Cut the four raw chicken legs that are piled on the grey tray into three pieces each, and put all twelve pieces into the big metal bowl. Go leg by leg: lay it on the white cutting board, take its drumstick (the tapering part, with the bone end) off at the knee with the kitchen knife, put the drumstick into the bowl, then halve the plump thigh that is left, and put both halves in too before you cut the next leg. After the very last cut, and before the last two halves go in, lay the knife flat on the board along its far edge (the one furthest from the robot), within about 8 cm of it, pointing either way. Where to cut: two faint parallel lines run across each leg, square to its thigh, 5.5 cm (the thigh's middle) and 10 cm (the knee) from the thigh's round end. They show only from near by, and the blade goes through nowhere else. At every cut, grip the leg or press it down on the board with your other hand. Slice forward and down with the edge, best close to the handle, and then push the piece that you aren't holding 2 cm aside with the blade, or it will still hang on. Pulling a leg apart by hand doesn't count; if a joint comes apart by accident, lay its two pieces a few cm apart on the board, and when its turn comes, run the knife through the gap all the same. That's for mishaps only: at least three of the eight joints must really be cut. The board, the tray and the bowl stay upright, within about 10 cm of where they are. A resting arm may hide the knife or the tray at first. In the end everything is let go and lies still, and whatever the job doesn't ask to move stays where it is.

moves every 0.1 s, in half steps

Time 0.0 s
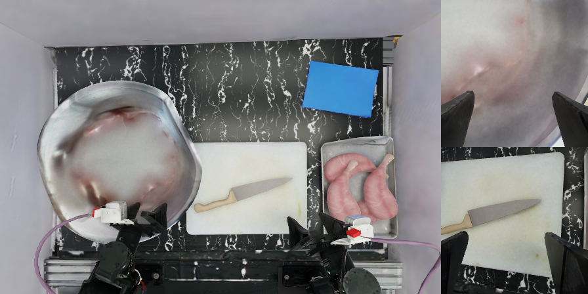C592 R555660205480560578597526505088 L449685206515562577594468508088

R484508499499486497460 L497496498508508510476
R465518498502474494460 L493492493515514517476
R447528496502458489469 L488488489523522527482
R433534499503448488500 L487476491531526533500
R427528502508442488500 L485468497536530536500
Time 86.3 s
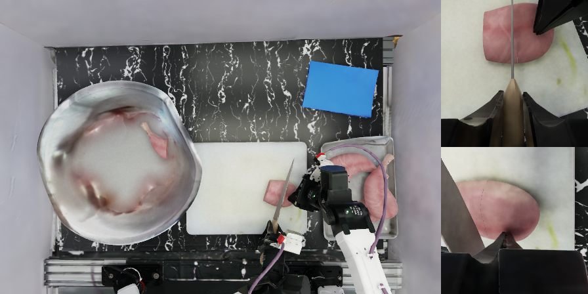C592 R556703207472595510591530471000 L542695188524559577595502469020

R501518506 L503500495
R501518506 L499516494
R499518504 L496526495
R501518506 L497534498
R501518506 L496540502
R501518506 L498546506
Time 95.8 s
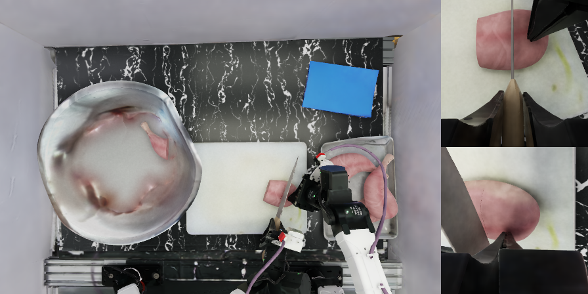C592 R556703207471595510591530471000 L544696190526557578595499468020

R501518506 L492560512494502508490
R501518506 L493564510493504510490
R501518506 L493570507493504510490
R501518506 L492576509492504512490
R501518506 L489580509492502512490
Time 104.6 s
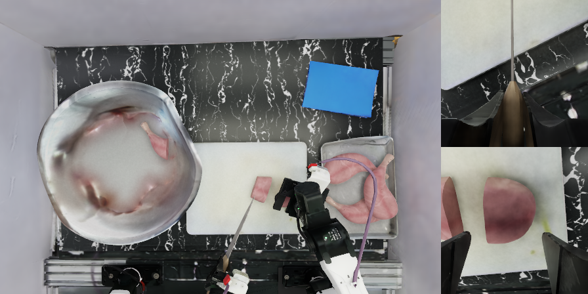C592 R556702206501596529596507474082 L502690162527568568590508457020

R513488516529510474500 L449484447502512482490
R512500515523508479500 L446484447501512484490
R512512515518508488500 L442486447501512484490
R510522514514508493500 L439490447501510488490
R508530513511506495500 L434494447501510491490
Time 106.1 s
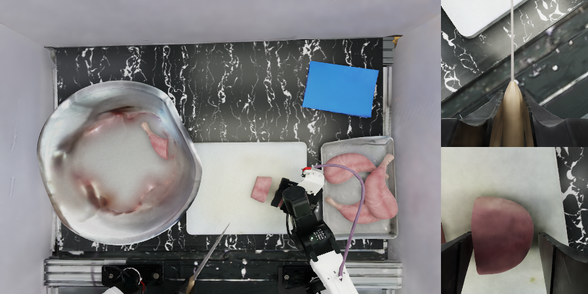C592 R557710208511591539596500472064 L479692146540566564583503445020

R503510502504502498460 L505490496
R503510499501502498460 L505490496
R503510499501502498460 L507492497
R503510499501502498460 L504492498
R502490501504498501490 L504494498
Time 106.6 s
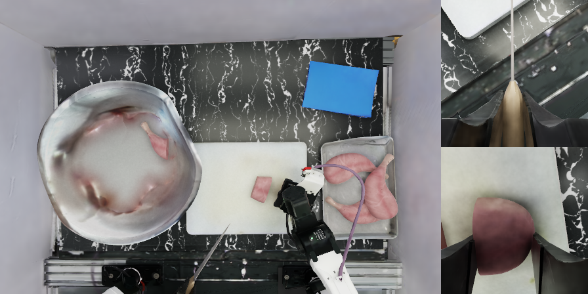C592 R557710208511591539596500472054 L479691146541565565583502445020

R499468502507494504490 L504494498
R491440503510488507490 L504494498
R481412507512482511490 L506494499
R473396508516478513490 L504496498
R450398522517476514490
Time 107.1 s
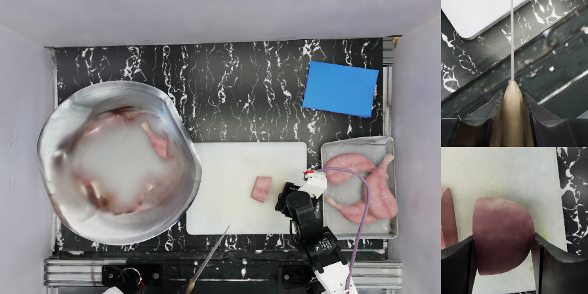C592 R556703208506590544597505477054 L479690146541564564583502445020

R429410527517476514490
R412424528514474514490
R432442520509480511490
R432448522509484511490
R429452525509484511490
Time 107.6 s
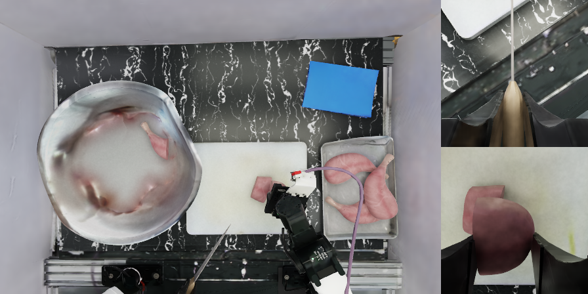C592 R544694212496587549599511489054 L479690146541564564583501445020

R411446530513482513490
R426450528513486513490
R424446531514488514490
R422444535515488517490
R403436541517484518490
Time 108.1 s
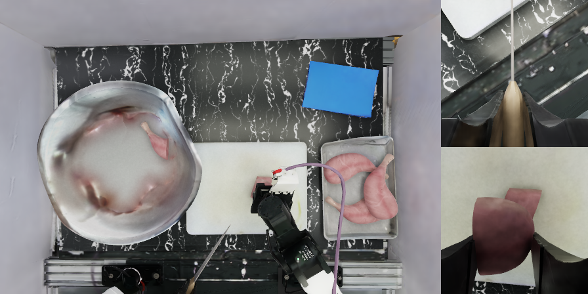C592 R531691214488585551599514499054 L479690146541564564583501445020

R418440537517486518490
R417438539518486519490
R414436539518486519490
R398430542520484520490
R412436538518486519490
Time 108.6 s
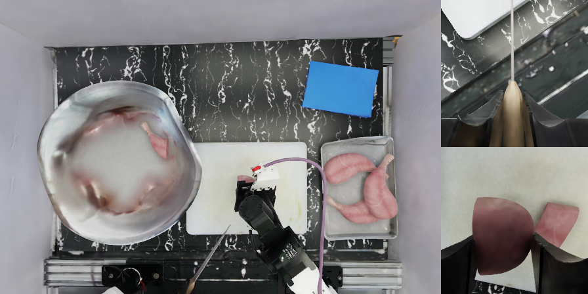C592 R518686218479582553598519509054 L479690146541564564583501445020

R412434535518486519490
R414434536517486521490
R398428542519484522490
R413436534517486521490
R411436532518484519490
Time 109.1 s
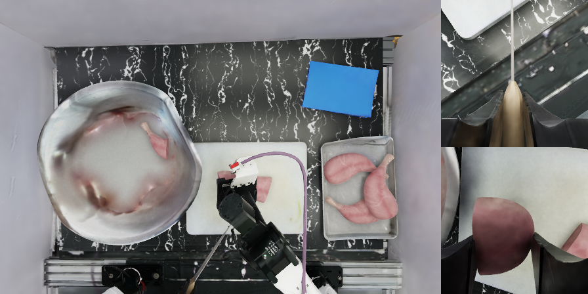C592 R505682222471578555596523517054 L479690146541564564583501445020

R409438533520482520490
R393434542521480523490
R410438534520482520490
R409442533520482520490
R406442534522480522490
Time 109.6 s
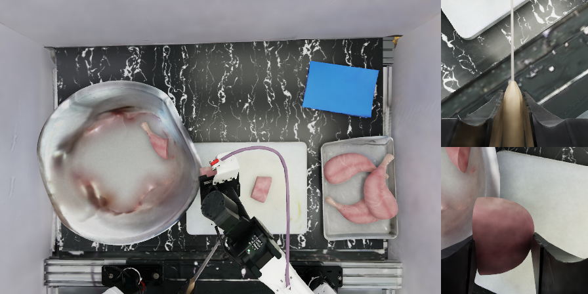C592 R493681225463574556593527525054 L479690146541564564583501445020

R389442541523478523490
R406442534522480522490
R406444534522480522490
R404444532522480522490
R389440541525478524490
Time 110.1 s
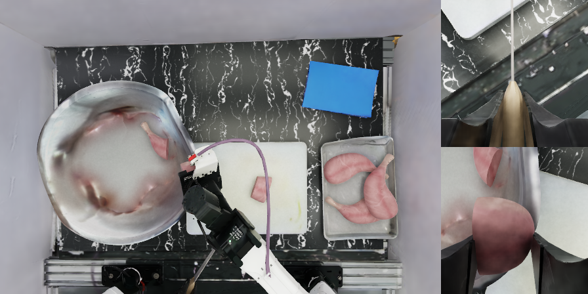C592 R479682230455570556589531533054 L479690146541564564583501445020

R406442534523480523490
R405446528522478522490
R404442530523478523490
R385436539526476527490
R405438531523480523490
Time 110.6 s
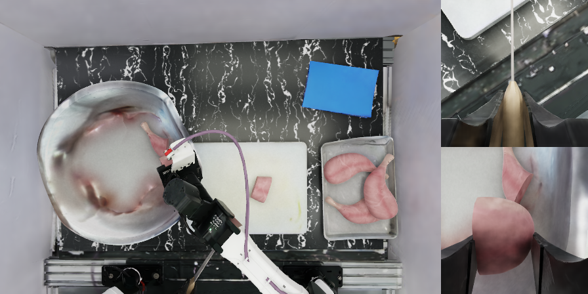C592 R464683234446564555584533543054 L479690146541564564583501445020

R406442526522478522490
R405440528523478523490
R389434534526476527490
R411438525523480523490
R416458519520480520490
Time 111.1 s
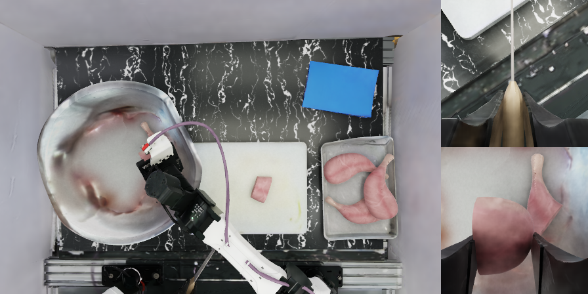C592 R450685238439558554578535551054 L479690146541564564583501445020

R420474516518480519490
R409478526520480520490
R421500522518484519490
R436514513516486515490
R451514508514490514490
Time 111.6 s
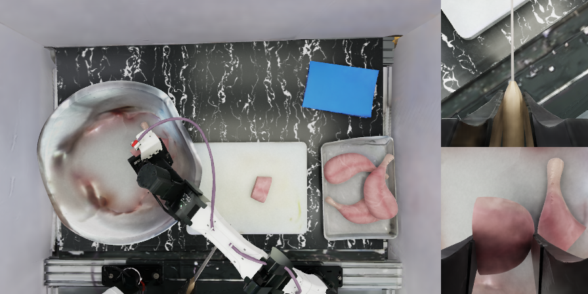C592 R440697241435556551575536556054 L479690146541564564583501445020

R460490510516490515490
R465488510514492514490
R470488509513492513490
R471492507513492513490
R474496507511492512490
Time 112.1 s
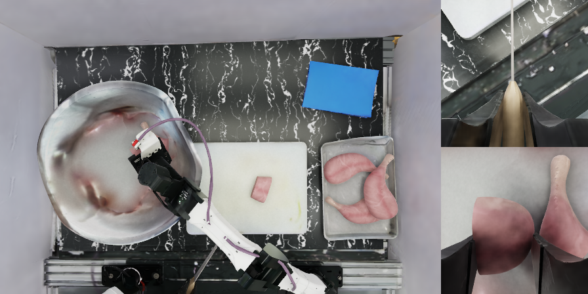C592 R438703241434554551574536557054 L479690146541564564583501445020

R476490503511492509490
R476484503511492509490
R478480505511494509490
R479480506511494509490
R481484507511494509490
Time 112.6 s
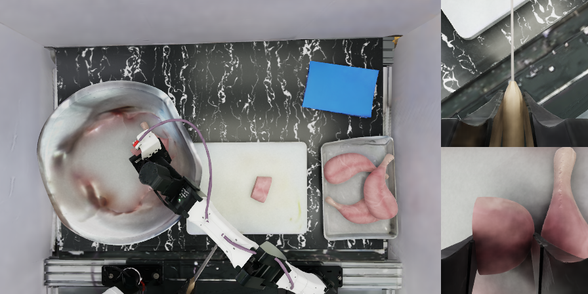C592 R437706241433554551573537558054 L479690146541564564583501445020

R483490508509494508490
R486490507509494508490
R486490507507494507490
R488488507508496506490
R490486508508496506490
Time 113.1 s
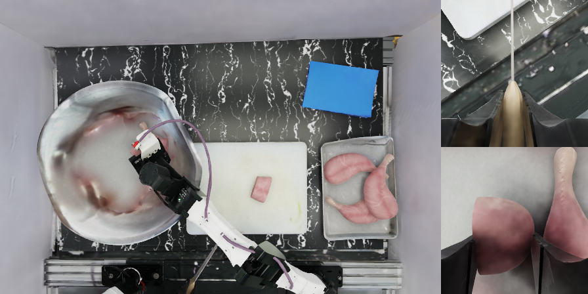C592 R436707241432553550572537559054 L479690146541564564583501445020

R490484508508496506490
R490484508508496506490
R493486507507496504490
R494486506507496504490
R495486504
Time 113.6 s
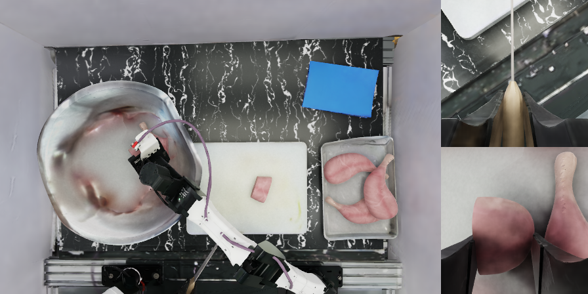C592 R435707241431551551571536560054 L479690146541564564583501445020

R496488502
R497488501
R499490502
R498492499
R498492499
R498494499
R500494500
R500494500
R498492499
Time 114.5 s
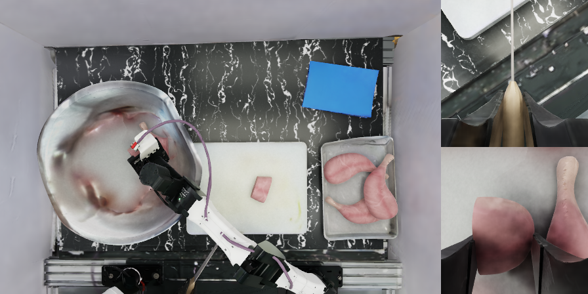C592 R435706242430550551570536562054 L479690145541564564583501445020

R500494500
R500494500
R500494500
R500494500
R500494500499502502517
R500494500499502502517
R500494500500502500516
R504498501
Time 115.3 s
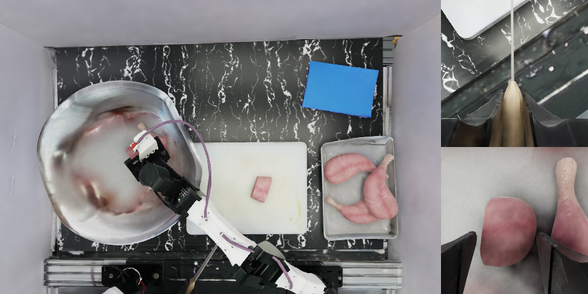C592 R434705241428548550569537562069 L479690145541564564583501445020

R504500501
R506500502
R506500502
R510480499
R513458494
R525420488496506495500
R533382479493510496500
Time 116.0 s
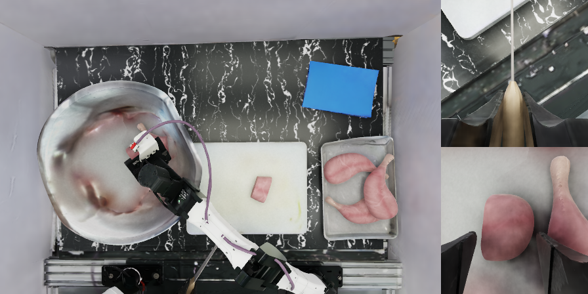C592 R436702241431551551571536560069 L479690145541564564583501445020

R558366471487520491500
R579372464481528485500
R596416463478530483506
R605466464476528482506
R610508465476526479505
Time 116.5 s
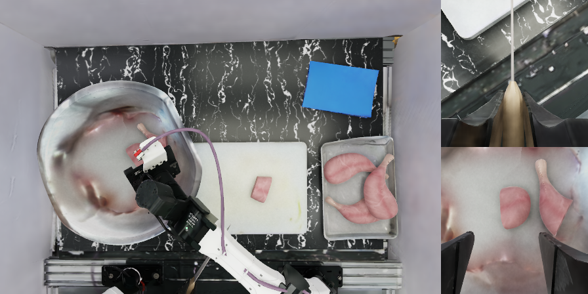C592 R449679235441558556580536548075 L479690145541564564583501445020

R581532475479520481500
R580528484481520482500
R587516488483522486500
R605508486481526485500
R585496491488520489500
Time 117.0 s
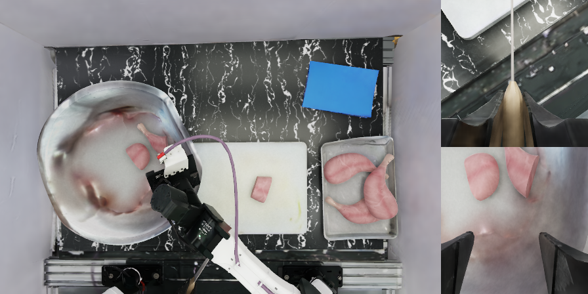C592 R464683230453570555588532535075 L479690145541564564583501445020

R581488494488522492500
R583498488488522489500
R601512478481524485500
R582514485484520487500
R585512487484520487500
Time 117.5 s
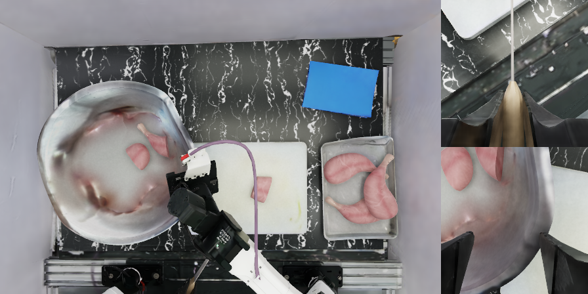C592 R477680227462574555593530523075 L479690145541564564583501445020

R588514486484522487500
R604520477481524482500
R585518484484520485500
R586518483486522486500
R588526479483522486500
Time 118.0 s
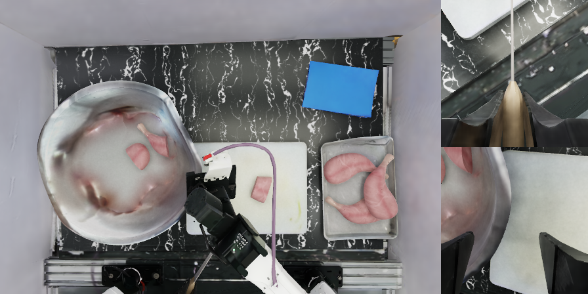C592 R490680225472580553596526511075 L479690145541564564583501445020

R604536473481524482500
R584528481483520486500
R585528484484522485500
R585532480484522485500
R600544473481524482500
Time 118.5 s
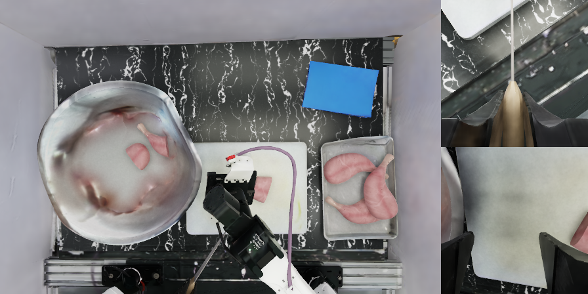C592 R504683221483585549598520499075 L479690145541564564583501445020

R585536477484520485500
R584534479484520485500
R584534479484520485500
R598542471479524484500
R583536476481520485500
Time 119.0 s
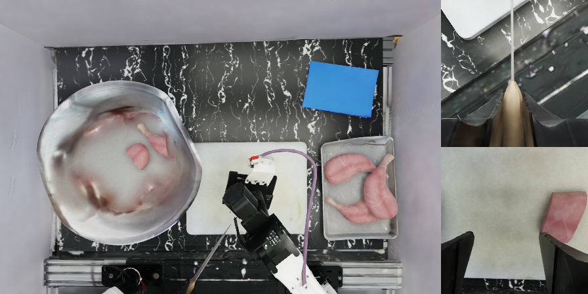C592 R519688218494590544598513486075 L479690145541564564583501445020

R576536479484520485500
R565536478486516486500
R564542475484516485500
R563538477484516487500
R555532482486514488500
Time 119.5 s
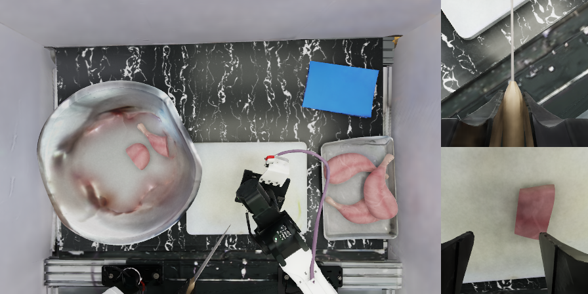C592 R528692216502592539597507478075 L479690145541564564583501445020

R545526482488512489500
R539524485489510491500
R534524484489510491500
R535526483489510491500
R537526484489510491500
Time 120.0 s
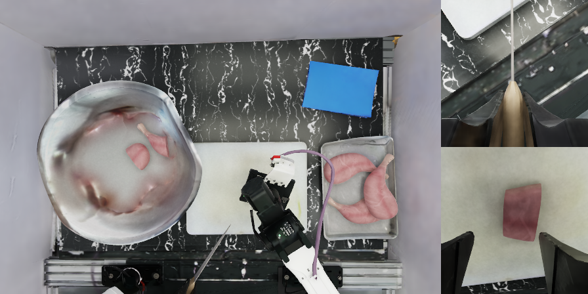C592 R531695215505593536596505474075 L479690145541564564583501445020

R537528484489510491500
R533526486491508492500
R528520487491506492500
R524516489493506493500
R519512493494506494500
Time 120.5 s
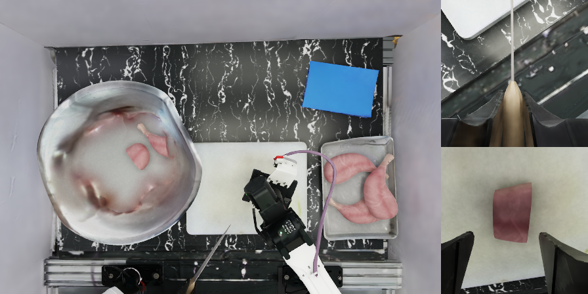C592 R534697214507594534596503472075 L479690145541564564583501445020

R520512492494506494500
R520512492494506494500
R520512492494504494500
R517512492494504494500
R513510492494502494500
R507508493496502495500
R504506493
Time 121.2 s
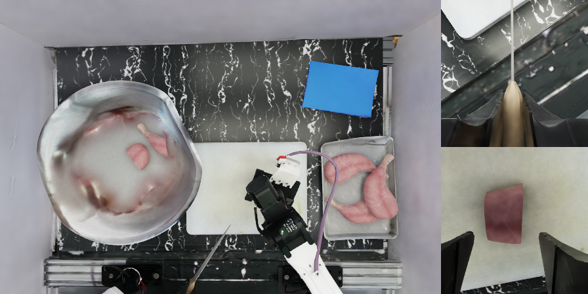C592 R536697214510594533595501470075 L479690145541564564583501445020

R501506496
R499506497
R498506499
R497506498
R497504498
R498504499
R498504499
R498504499
R498504499
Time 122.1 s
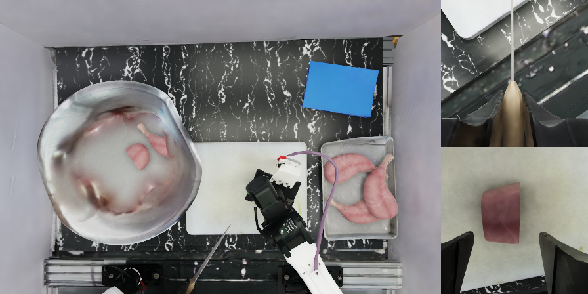C592 R536698214511594532595500469075 L479690145541564564583501445020

hold
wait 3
R490508501
R484516499
R484532499
R484540502
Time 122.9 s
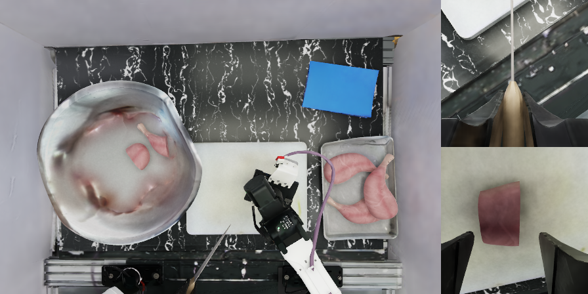C592 R536701212512595530595497469075 L479690145541564564583501445020

R488542507
R489538512507500504500
R487530516508500506500
R487526516508500506500
R486518517508500506500
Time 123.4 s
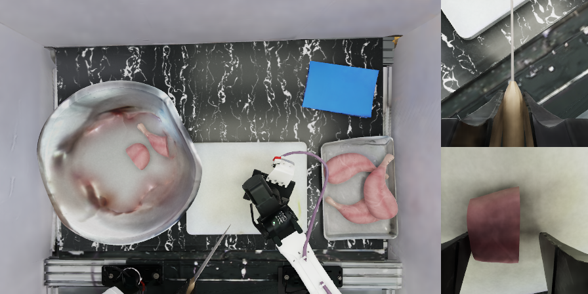C592 R536709212513595529595497469075 L479690145541564564583501445020

R487514516507500504500
R488506514507500504500
R489502512505500503500
R489502512505500503460
R489502512505500503460
